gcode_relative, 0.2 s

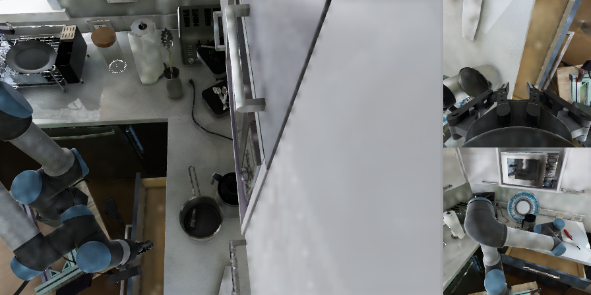R 424 -243 173, 22 19 -96, -94 -21 -26, 42. Camera 686 -410 1238, 3 45 -89, 100 -7 0

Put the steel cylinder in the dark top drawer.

G91 G1 X34.5 Y16.5 Z0.5 A-0.4 B5.9 C-4.6 S42.0
